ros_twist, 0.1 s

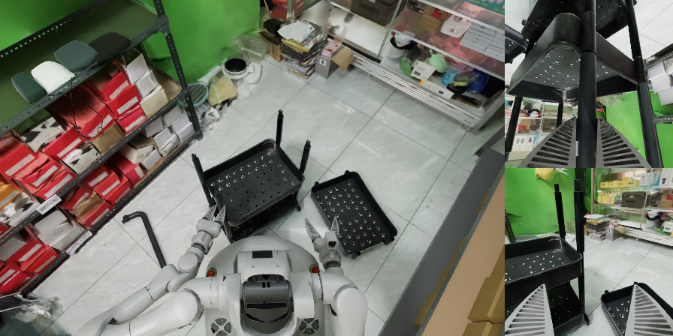R 338 -267 529, 93 -1 -38, -2 -100 0, 119. L 404 185 553, 87 -28 -40, 30 95 1, 25. Camera -138 21 1786, 52 1 -85, -3 -100 -3

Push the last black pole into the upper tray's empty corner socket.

right_twist: {linear: {x: 0.000, y: 0.000, z: 0.000}, angular: {x: 0.00, y: 0.00, z: 0.00}}
right_gripper: {position: 0.119}
left_twist: {linear: {x: -0.004, y: 0.001, z: -0.025}, angular: {x: 0.00, y: 0.00, z: 0.00}}
left_gripper: {position: 0.000}
